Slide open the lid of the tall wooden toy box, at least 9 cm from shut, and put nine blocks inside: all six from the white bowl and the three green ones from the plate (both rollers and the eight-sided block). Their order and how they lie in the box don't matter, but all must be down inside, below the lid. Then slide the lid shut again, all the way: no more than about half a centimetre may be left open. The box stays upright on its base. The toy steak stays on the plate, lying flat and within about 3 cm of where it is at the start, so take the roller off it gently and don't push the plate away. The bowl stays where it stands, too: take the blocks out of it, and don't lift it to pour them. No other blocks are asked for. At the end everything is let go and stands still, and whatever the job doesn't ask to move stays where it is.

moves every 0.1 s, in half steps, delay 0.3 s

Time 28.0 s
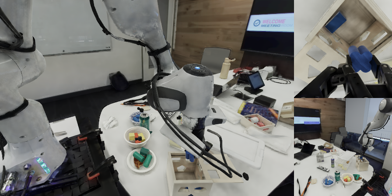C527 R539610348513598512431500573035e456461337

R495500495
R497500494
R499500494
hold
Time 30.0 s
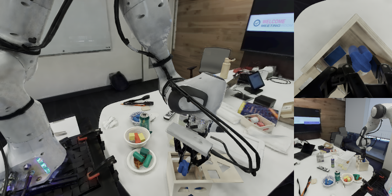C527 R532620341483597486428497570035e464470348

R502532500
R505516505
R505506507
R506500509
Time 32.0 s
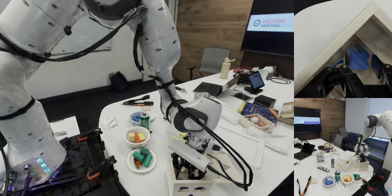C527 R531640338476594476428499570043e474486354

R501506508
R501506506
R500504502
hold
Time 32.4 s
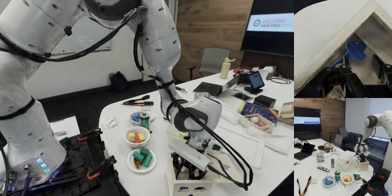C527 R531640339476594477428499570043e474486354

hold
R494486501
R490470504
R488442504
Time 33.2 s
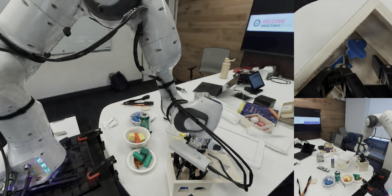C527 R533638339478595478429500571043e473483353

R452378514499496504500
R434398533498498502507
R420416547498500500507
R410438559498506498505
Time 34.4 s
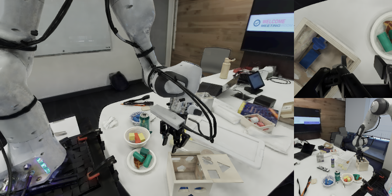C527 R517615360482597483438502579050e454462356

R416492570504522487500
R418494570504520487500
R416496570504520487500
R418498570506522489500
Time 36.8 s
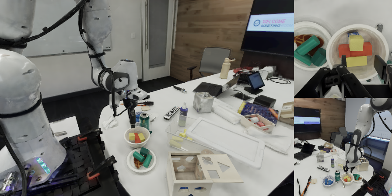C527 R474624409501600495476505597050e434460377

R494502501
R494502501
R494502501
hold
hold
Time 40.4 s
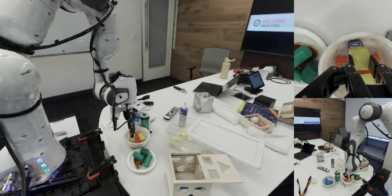C527 R474642409502600492477508597030e442474389

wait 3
R495492497
R493484493
R493464495
R491444495
R498420488
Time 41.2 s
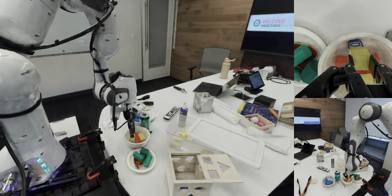C527 R474642409502600493476508597030e441474389

R503398479500498500490
R514392461500494502490
R521394450500490502490
R531408436500486502490
R537422427502484500490
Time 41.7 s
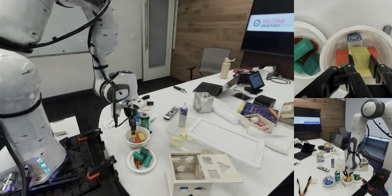C527 R477634409504600494475507597030e440469385

R542434422502482500490
R544442422502480500490
R547446426504480499490
R547448428504480499490
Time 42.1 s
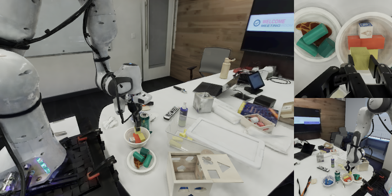C527 R485625401505600496469505595030e439462376

R548450432506478499490
R546452434506478497490
R546454434506478497490
R547456436504478497490
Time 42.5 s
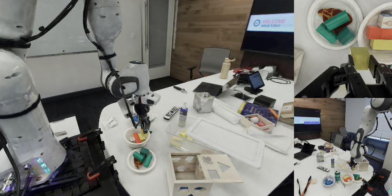C527 R495620391507600499461504592030e442458366

R549458438504478497490
R553460439504478497490
R557464438504478497490
R559466438504478497490
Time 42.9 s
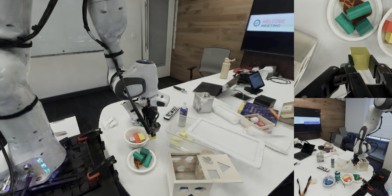C527 R504616381509600502452502588030e446457356

R559470436504480497490
R559474438504480499490
R559478438504480499490
R561484440504480499490
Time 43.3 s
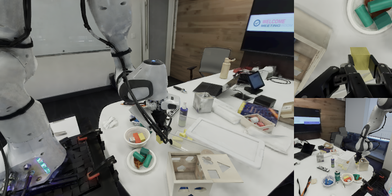C527 R514613372511599506444501583030e448456347

R562490442504480499490
R562496444504482501490
R543500463503486504490
R539502467503490504490
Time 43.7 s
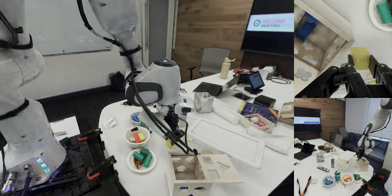C527 R522610363513599509437501578030e450457339

R536500474503492504490
R534500474503494504490
R530498475
R527498478
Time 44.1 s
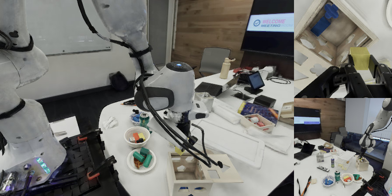C527 R531610354514598512432501573030e453459332

R520498483
R516498487
R511498490
R509498491
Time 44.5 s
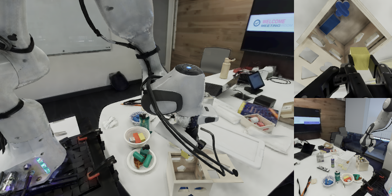C527 R536610350514598513431500572030e455461329

R509498491
R508496489
R507496491
R503496493
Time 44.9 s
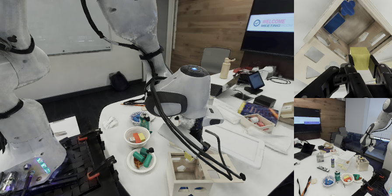C527 R538611348514598513431500572030e456462328

R499496496
R496498499
R494496499
R496496499
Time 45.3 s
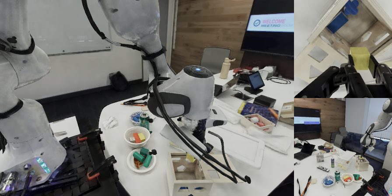C527 R540611347514598513431500572030e457462328

R498496498
R498496498
R498496498
R498496498
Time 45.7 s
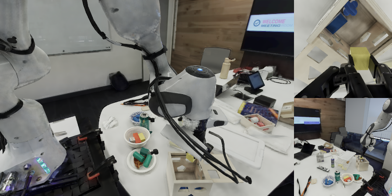C527 R539611347512598513430499572030e457462328

R498496498
R498496498
R498496498
R498496498
R498498498
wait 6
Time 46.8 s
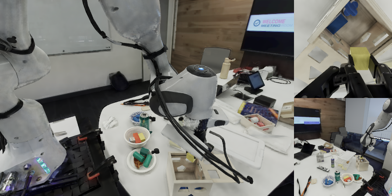C527 R539610347512598513430499572030e456462328

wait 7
R505518503503500495490
R507538505505500493490
R511562508510500486490
R516586512516500483490
R518602511518502483490
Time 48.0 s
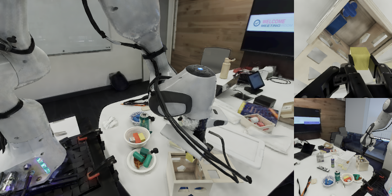C527 R538611347512598513430499572030e457463327

R520610511516502485490
R522604511512502488490
R527596514509502493490
R529578516507500493490
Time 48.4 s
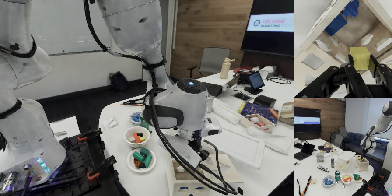C527 R538622347518597518430500572030e463469323

R530566513505500493490
R530546509503500493490
R527532506503500493490
R525522504
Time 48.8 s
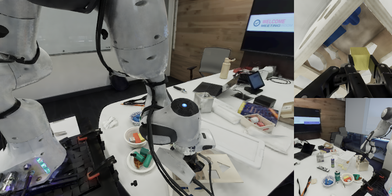C527 R537632348519596520431499572030e469477319

R523516504
R523514504
R521514505
R517524505
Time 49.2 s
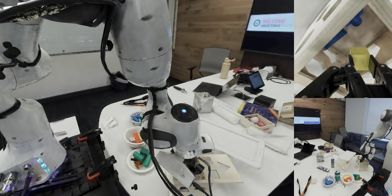C527 R538635348520596520431499572030e471481318

R513530506
R507532505
R505528503
R504522501
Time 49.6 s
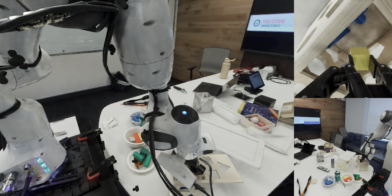C527 R540636349521596521431500572030e472482318

R504516499
R504510497500500500514
R504506497500500500508
R502502498500498500508
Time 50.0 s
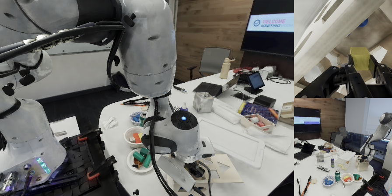C527 R540641349522595521431499572030e474486317

hold
hold
hold
hold
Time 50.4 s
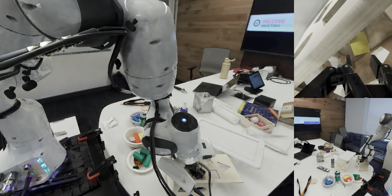C527 R541641349522595522431499572037e474487317

hold
hold
hold
R494486501
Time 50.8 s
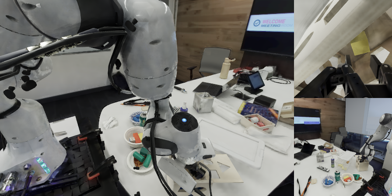C527 R541641349522595521430500571037e474487317

R490472502
R490446502
R488422504
R484398502
R478384501
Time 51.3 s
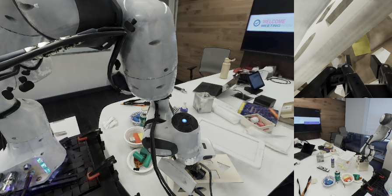C527 R541641349522595522430500572037e473486317

R470380505
R459382510
R439398524497504507500
R423414536497504507500
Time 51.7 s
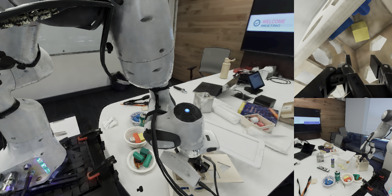C527 R543629349523595522430500571037e468478317

R408436549495508509505
R403450556494512511505
R402464560492516511500
R406472561489518510500
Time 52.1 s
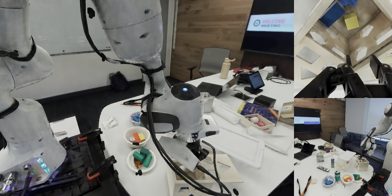C527 R538617354523595522430500572039e461468321

R410478557489518510500
R413480554489520508500
R417484552489520506500
R419486549489520506500
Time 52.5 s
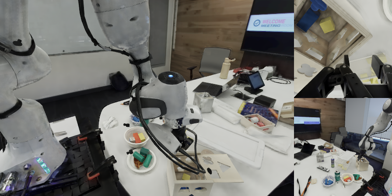C527 R526616364517597518434498575042e457462331

R419490551491520506500
R421492551493520505500
R421496551493520505500
R423498549493522505500
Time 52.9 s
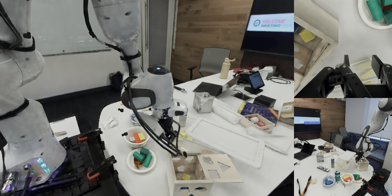C527 R515617373513598512440498580042e453460344

R423502551493522505500
R423504551493520505500
R423510551493520507500
R423514549493520507500
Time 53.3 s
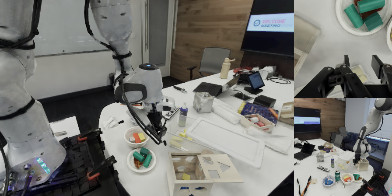C527 R505619382510599507446500584042e449459355

R423522549491520509500
R425528548491520509500
R425532548491520509500
R429532550491520509500
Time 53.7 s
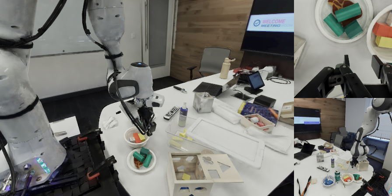C527 R494621391508600503452501588042e444459366

R451524534495516507500
R459522533495514507500
R464520528497514505500
R466520528497512505500
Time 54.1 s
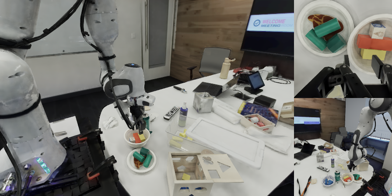C527 R483626399504600499458503591042e440461374

R466518528499510504500
R470516525499508504500
R473514522499508504500
R475510520500508502500
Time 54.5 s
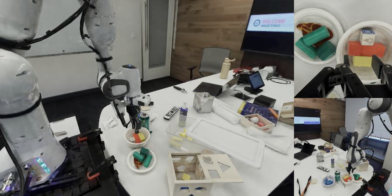C527 R479628403503600497461504592042e439463379

R478508518500508502500
R478508518500506502500
R480506517500506502500
R478508518500506502500
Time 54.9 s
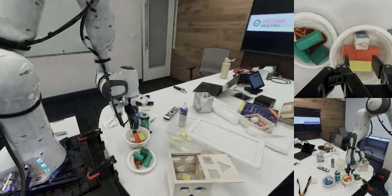C527 R476630405502600497461504592042e438465381

R482506515500506502500
R486504512500506502500
R489502508500506500500
R491500506500506500500
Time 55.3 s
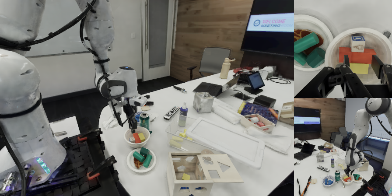C527 R474631407501600496461504592042e437465383

R491500506500506500500
R492500503500506500500
R494500503
hold
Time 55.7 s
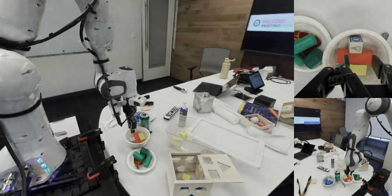C527 R474631408501600496462504592042e437466383

hold
hold
hold
hold
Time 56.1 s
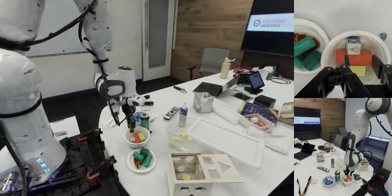C527 R473631408501600496464504593042e436466384

hold
hold
hold
R502518500502500502500
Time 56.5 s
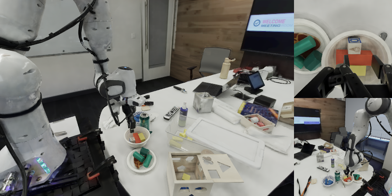C527 R473632408501600496464504593042e437467384

R504536499
R506556499
R508570499
R508568499
R504560501
R505540505
R503522508506498499500
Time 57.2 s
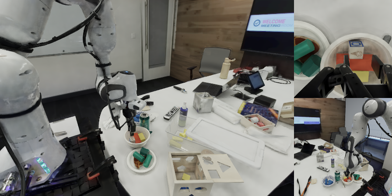C527 R473639407500600496465504593042e441471386

R506508509506498499500
R505500507506498497500
R505496505
R503498506
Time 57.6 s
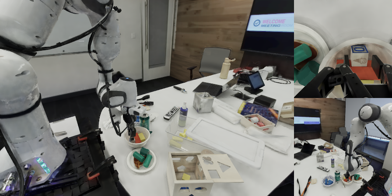C527 R473644407500600496465504593042e445476388

R500510502
R500522498
R499528496
R500530498
